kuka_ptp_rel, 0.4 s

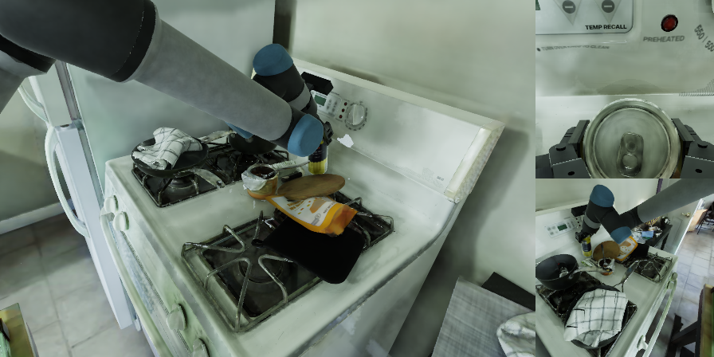R joints -178 -46 79 -163 -91 1, 858 153 140, 66 0 -76, 0 -100 0, 53. Camera 246 -366 497, 54 64 -54, 79 -61 6

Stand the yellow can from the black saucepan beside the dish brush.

PTP_REL {A1 0.04, A2 0.46, A3 -3.52, A4 7.61, A5 -0.06, A6 -0.02}
GRIP(13.5)
